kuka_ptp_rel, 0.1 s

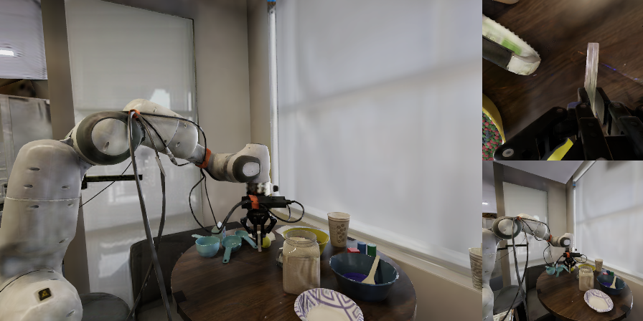R joints 26 10 -13 -106 1 116 -48, 584 148 75, 0 -1 -100, -89 46 0, 13. Camera 167 -556 418, 45 89 -6, 89 -45 -3

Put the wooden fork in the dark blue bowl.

PTP_REL {A1 0.09, A2 0.33, A3 -0.08, A4 0.48, A5 0.06, A6 -0.23, A7 -0.09}
GRIP(0.5)
